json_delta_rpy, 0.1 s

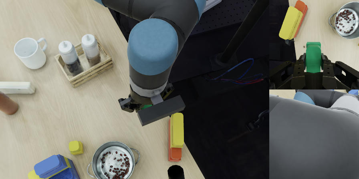R 492 -7 162, -1 0 -100, 58 -81 0, 29. Camera 700 15 754, -38 -9 -92, -23 97 0

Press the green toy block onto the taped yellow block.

{"arm": {"position": {"x": 5.3, "y": 15.8, "z": -4.1}, "rotation": {"roll": 0.0, "pitch": 0.0, "yaw": -4.2}, "grip": 0.00}}
